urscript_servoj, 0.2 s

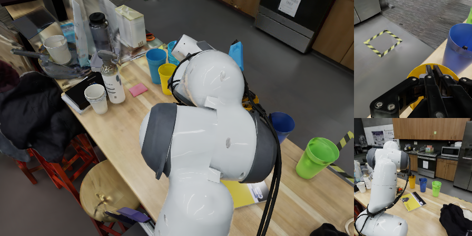R joints 16 24 26 -99 -68 101 -60, 629 238 165, 50 -65 -57, -79 -61 0, 8. Camera -2 -39 821, 43 46 -78, 73 -68 0
servoj([0.2723, 0.4200, 0.4554, -1.7298, -1.1829, 1.7670, -1.0463])
rq_move(231)

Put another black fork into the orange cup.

servoj([0.2713, 0.4117, 0.4558, -1.7362, -1.1807, 1.7673, -1.0474])
rq_move(254)
